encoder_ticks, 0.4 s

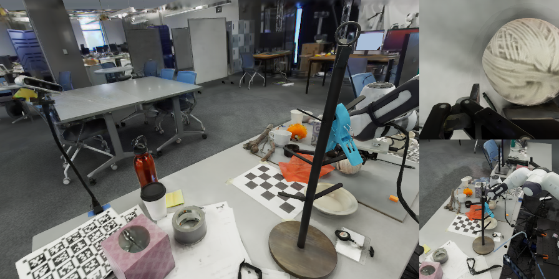R joints -20 64 -17 -75 13 150 37, 650 -432 36, 12 -21 -97, 95 31 5, 87. Camera 445 470 541, 71 -56 -44, -64 -76 -7
1826,2781,1858,1192,2199,3754,2463,87

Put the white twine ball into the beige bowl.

1825,2720,1867,1078,2201,3814,2425,87
